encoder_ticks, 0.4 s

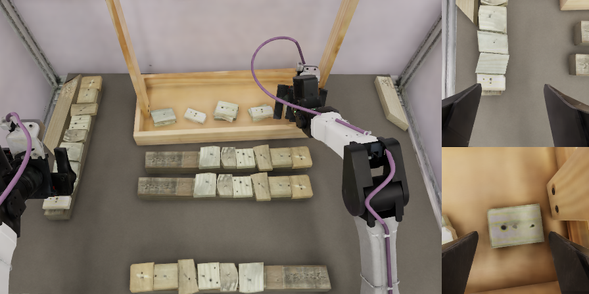R joints 12 137 103 -5 13 12, 608 -211 29, 76 -7 -64, -10 -99 -2, 87. L joints 22 63 52 -31 15 13, 304 386 196, 76 2 -65, 2 -100 0, 80. Camera -20 6 875, 51 1 -86, 1 -100 -1
2182,3612,3220,1992,2199,2180,87,2294,2761,2645,1701,2224,2197,80

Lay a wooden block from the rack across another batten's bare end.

2179,3625,3234,1999,2196,2170,87,2294,2761,2645,1701,2224,2197,80
